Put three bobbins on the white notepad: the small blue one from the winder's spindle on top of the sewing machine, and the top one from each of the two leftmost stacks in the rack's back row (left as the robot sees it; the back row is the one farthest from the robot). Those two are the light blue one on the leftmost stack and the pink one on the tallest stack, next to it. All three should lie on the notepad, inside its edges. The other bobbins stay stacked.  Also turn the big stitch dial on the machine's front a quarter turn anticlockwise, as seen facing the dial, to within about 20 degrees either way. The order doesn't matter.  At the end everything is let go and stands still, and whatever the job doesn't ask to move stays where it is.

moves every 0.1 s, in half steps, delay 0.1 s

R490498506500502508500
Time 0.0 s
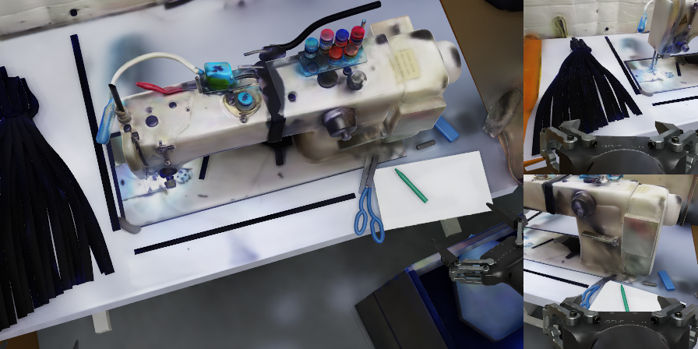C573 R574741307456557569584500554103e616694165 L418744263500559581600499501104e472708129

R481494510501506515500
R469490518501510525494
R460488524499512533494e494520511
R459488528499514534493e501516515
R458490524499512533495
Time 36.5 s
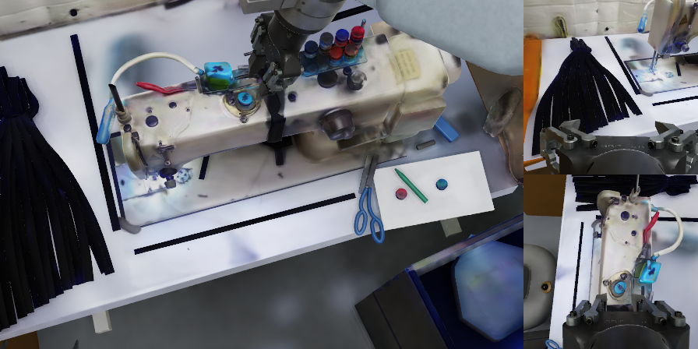C573 R497707345470595491469500595034e584605297 L418744263500559581600499501104e472708129

hold
hold
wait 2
R494516499
R488530497
R489536495
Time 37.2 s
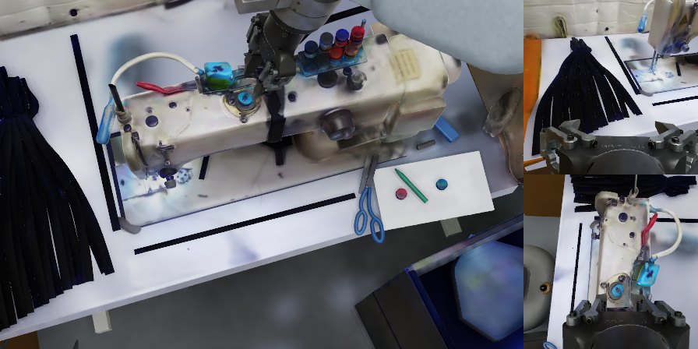C573 R495709345470595491470500595034e583606298 L418744263500559581600499501104e472708129

R491532494
R493524494
R495518495
R496510499
R500504498
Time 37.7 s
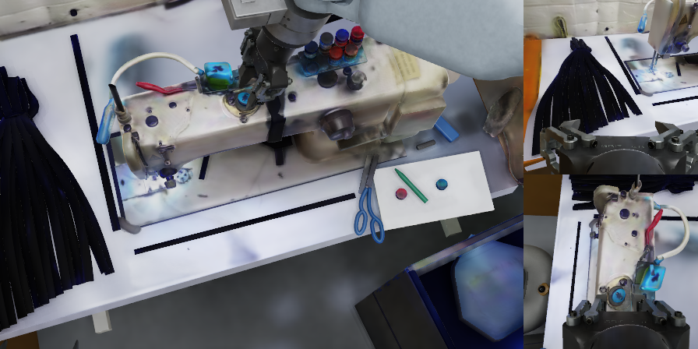C573 R494715344470595491469500595034e581608300 L418744263500559581600499501104e472708129

R500500500500500500476
R500498500500500500476
R500498500500500500483
R500500500500500500493
R500500500500500500493
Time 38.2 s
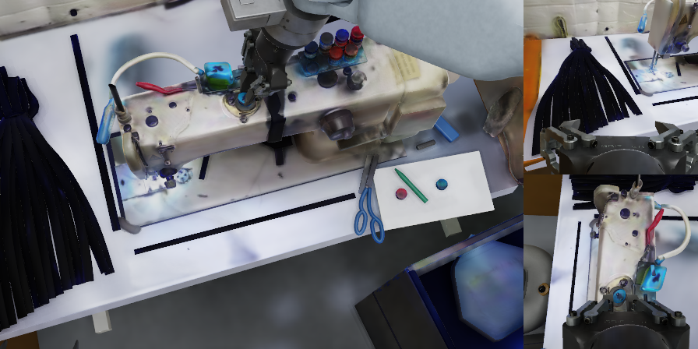C573 R493715344470595490469500595018e581608300 L418744263500559581600499501104e472708129

R500500500500500500493
R500490500
R500482500
R500464500
R500454502e498470483
R499470504e497478487
R501490506
R504502501
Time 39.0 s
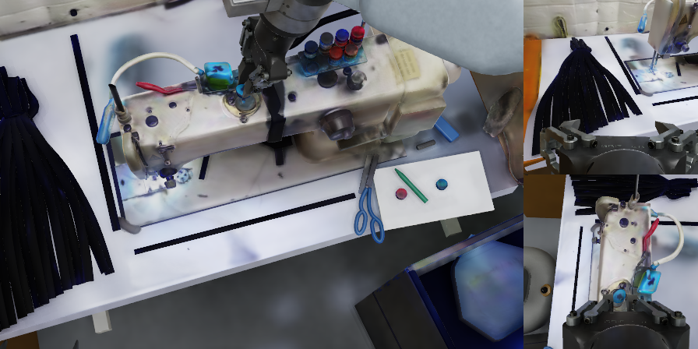C573 R493708344470595490469500595018e581604298 L418744263500559581600499501104e472708129

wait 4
R515498495
R529498490
R547498480
R560500470
R560498470
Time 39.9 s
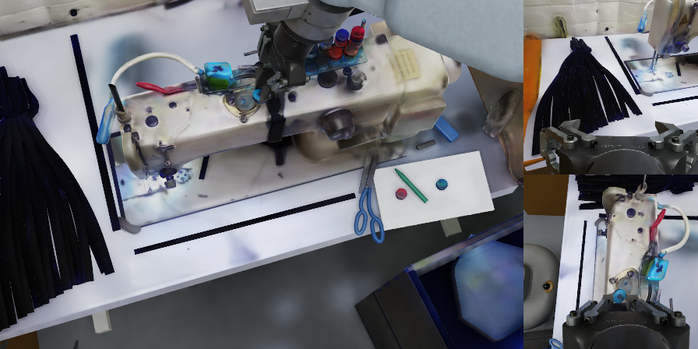C573 R501708342470595491470500595018e587603295 L418744263500559581600499501104e472708129

R560500468
R562498469
R566500467
R538500478
R539506480
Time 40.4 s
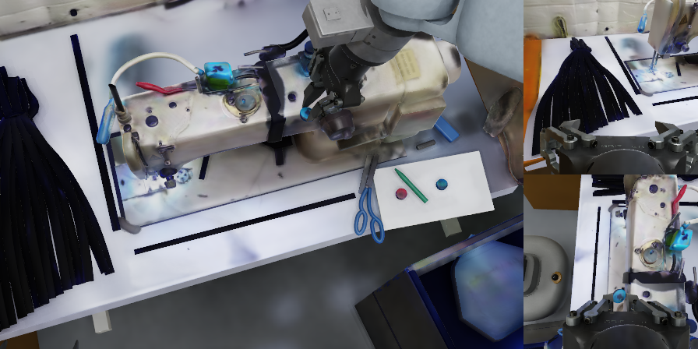C573 R516708335470595491470500595018e603601288 L418744263500559581600499501104e472708129

R554512479
R566516478
R562522477
R562530481
R561534483
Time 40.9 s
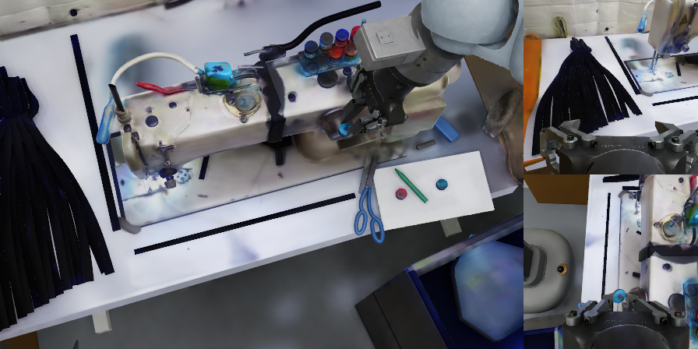C573 R531712330470595491469500595018e614603282 L418744263500559581600499501104e472708129

R536520487
R535520489
R550526488
R563536485
R535520489
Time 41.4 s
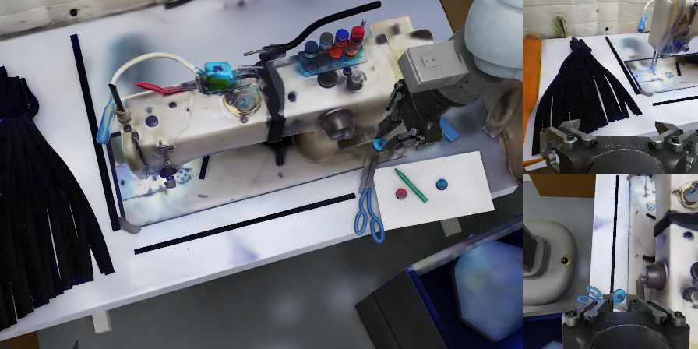C573 R544719327470595491469500595018e623608277 L418744263500559581600499501104e472708129

R534524493
R546534496
R559544492
R553544499e534536485
R550548505e529538490
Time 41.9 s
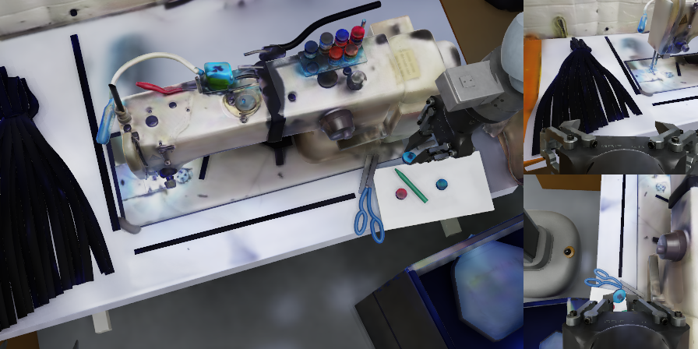C573 R556728326470595491469500595018e630613273 L418744263500559581600499501104e472708129

R550552505
R532532503
R532532505
R541544507
R554558506
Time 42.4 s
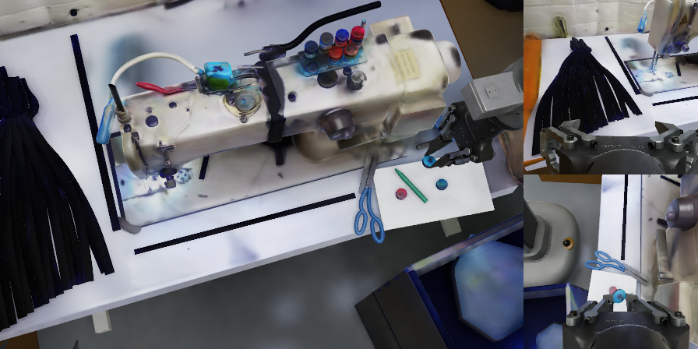C573 R566737327470595491469499595018e635619272 L418744263500559581600499501104e472708129

R534534503
R534534505
R543544507
R556556504
R536534504
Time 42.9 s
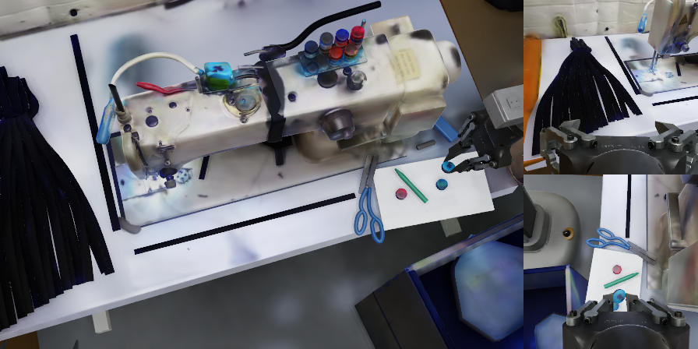C573 R577748329470595491469499595018e637624273 L418744263500559581600499501104e472708129

R534536505
R541546507
R552556505
R534536503
R524534503e501518506
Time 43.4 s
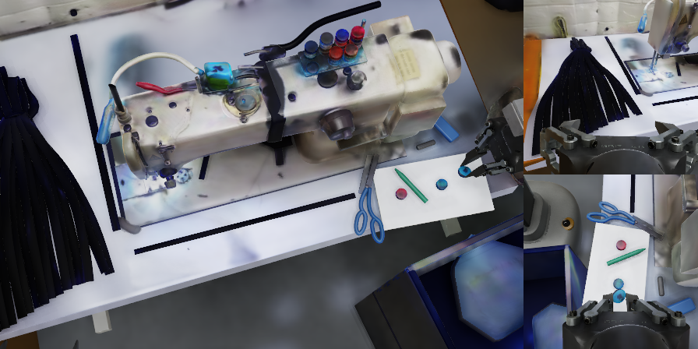C573 R586759330470595491469500595018e637629275 L418744263500559581600499501104e472708129

R518538504e498520510
R519540498
R515532499
R512524503
R508518502
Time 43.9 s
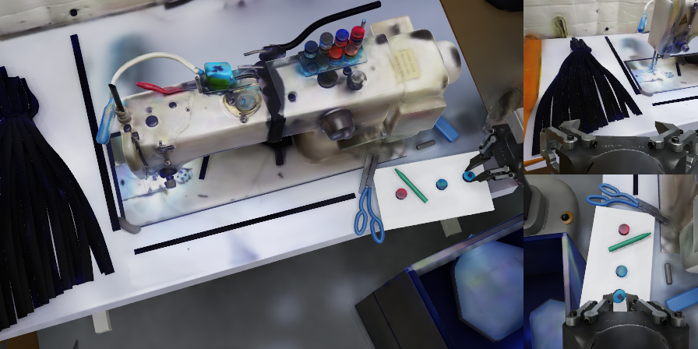C573 R590767331470595491470500595018e636632277 L418744263500559581600499501104e472708129

R504516501
R502514500
R500514500
R500514500
R500514500
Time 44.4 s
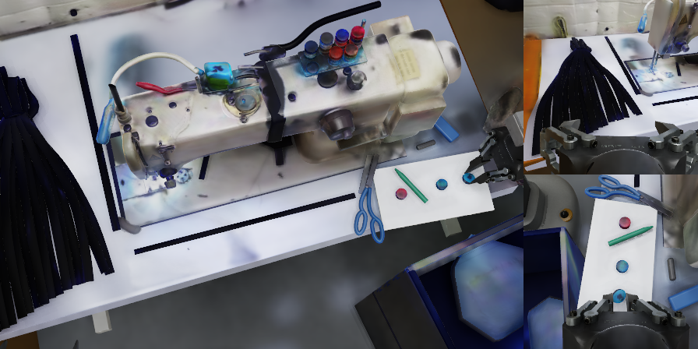C573 R591771331470595491469500595018e635634279 L418744263500559581600499501104e472708129

R500512500
R500508500
hold
hold
hold
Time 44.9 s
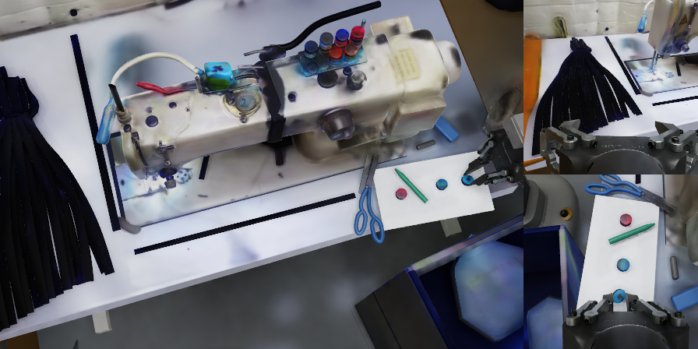C573 R591773331470595491469500595018e634634280 L418744263500559581600499501104e472708129

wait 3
R500500500500500500517
R500500500500500500517
R500500500500500500513
hold
hold
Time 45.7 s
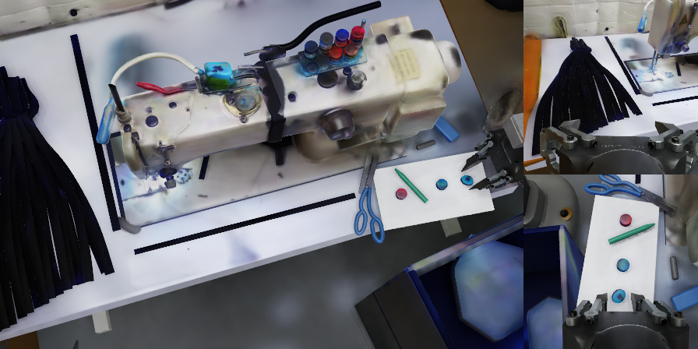C573 R591773331470595490469500595033e634634280 L418744263500559581600499501104e472708129

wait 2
R502480500
R505462503
R511438506
R513424505
R508432508
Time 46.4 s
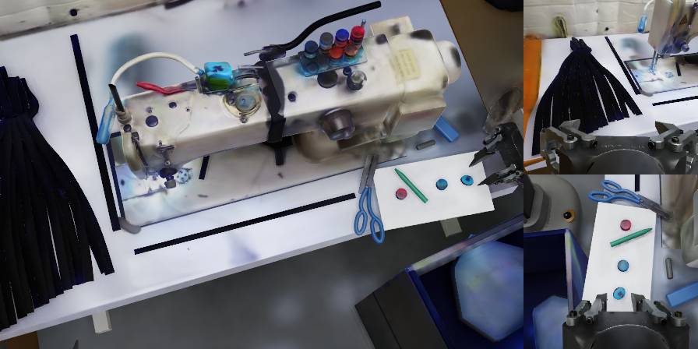C573 R593764331470595490469501595033e637632276 L418744263500559581600499501104e472708129

R505446505
R504474501
R500492502
Re506506493
Re506506493
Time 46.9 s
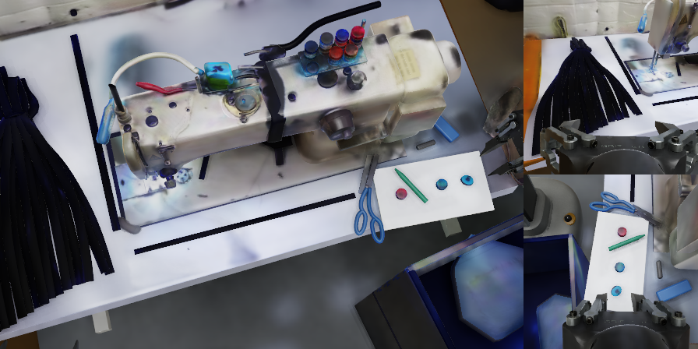C573 R594755332470595491469500595033e640630271 L418744263500559581600499501104e472708129

R501502496
hold
hold
hold
hold
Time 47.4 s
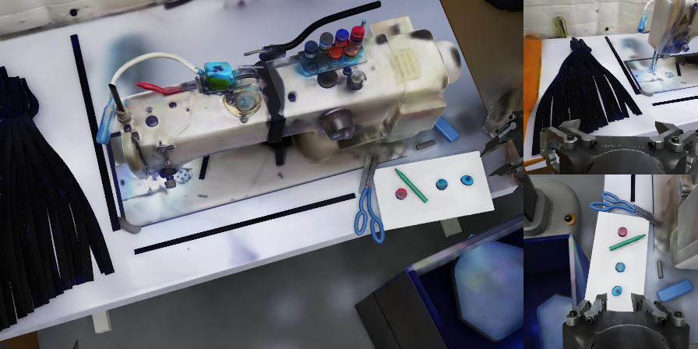C573 R594755332470595490469500595033e641631270 L418744263500559581600499501104e472708129

hold
hold
hold
hold
hold
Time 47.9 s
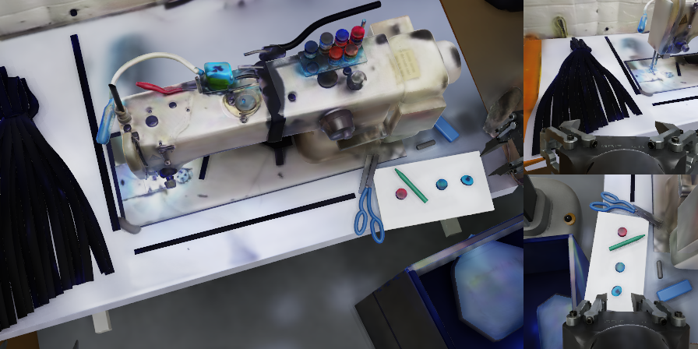C573 R594755332470595491469500595033e641631270 L418744263500559581600499501104e472708129

hold
hold
hold
hold
hold
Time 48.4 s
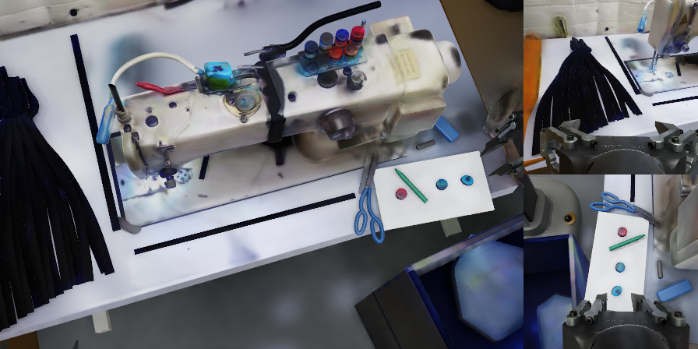C573 R594755332470595491469500595033e641631270 L418744263500559581600499501104e472708129

done
